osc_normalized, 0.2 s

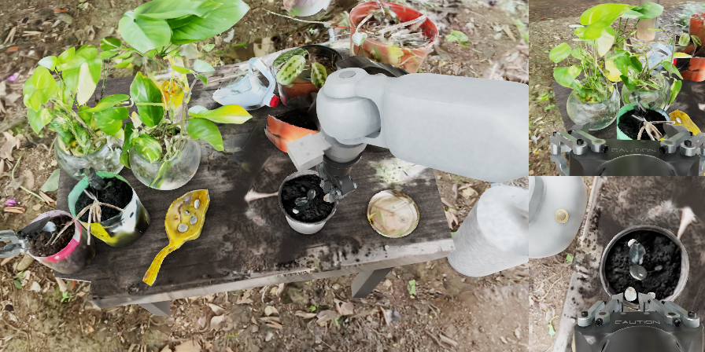R 496 -81 113, 0 0 -100, 91 41 0, 22. L 421 448 246, 74 -30 -60, -38 -93 0, 101. Camera 144 27 882, 46 3 -89, 0 -100 -3

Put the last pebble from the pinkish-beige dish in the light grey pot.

[-0.011, 0.002, 0.047, 0.005, 0.001, 0.002, 0.55, 0.000, 0.000, 0.000, 0.000, 0.000, 0.000, -1.00]
